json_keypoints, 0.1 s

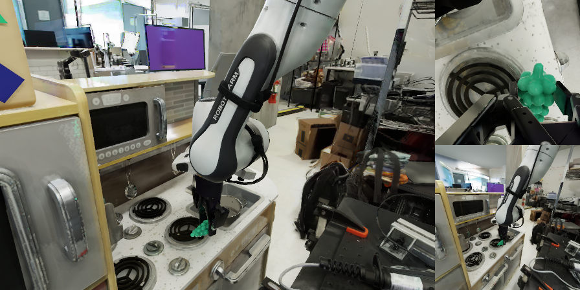R 605 -3 58, 1 -1 -100, -96 27 -1, 41. Camera 241 402 506, 60 -71 -36, -76 -65 3
{"arm": {"points": [603.9, -1.7, 178.1, 634.6, -11.1, 58.5, 575.6, 5.7, 57.8]}}

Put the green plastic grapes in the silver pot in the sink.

{"arm": {"points": [619.8, -40.0, 202.8, 629.9, -44.1, 82.8, 609.3, -37.6, 82.8]}}
